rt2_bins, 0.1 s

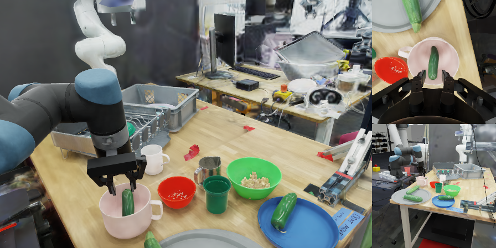R 362 -41 119, 9 19 -98, -90 43 0, 37. Camera 180 -547 521, 55 72 -42, 77 -63 -5

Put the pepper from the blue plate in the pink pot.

0 128 128 129 126 126 133 93
